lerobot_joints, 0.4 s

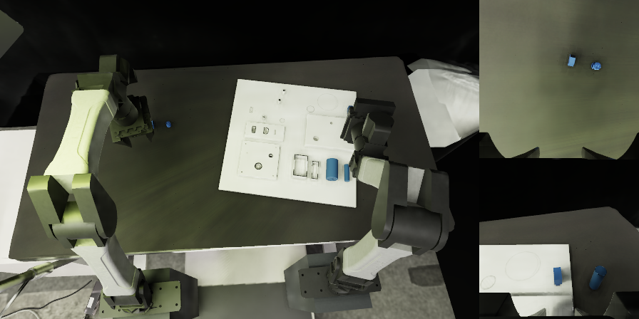R joints -17 100 38 35 -4 -2, 418 -371 40, 88 -20 -44, -23 -97 0, 35. L joints -3 113 101 -67 -2 -12, 381 230 120, 21 3 -98, 17 -98 1, 51. Camera -20 -8 877, 40 -2 -92, -9 -100 -1
{"right_j1.pos": -17.3, "right_j2.pos": 99.8, "right_j3.pos": 38.5, "right_j4.pos": 35.2, "right_j5.pos": -3.8, "right_j6.pos": -1.7, "right_grip.pos": 47, "left_j1.pos": -2.5, "left_j2.pos": 112.8, "left_j3.pos": 101.4, "left_j4.pos": -67.0, "left_j5.pos": -2.2, "left_j6.pos": -12.4, "left_grip.pos": 69}

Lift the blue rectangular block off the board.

{"right_j1.pos": -17.0, "right_j2.pos": 102.9, "right_j3.pos": 40.3, "right_j4.pos": 38.5, "right_j5.pos": -4.1, "right_j6.pos": -1.8, "right_grip.pos": 47, "left_j1.pos": -2.5, "left_j2.pos": 112.8, "left_j3.pos": 101.4, "left_j4.pos": -67.0, "left_j5.pos": -2.2, "left_j6.pos": -12.4, "left_grip.pos": 68}
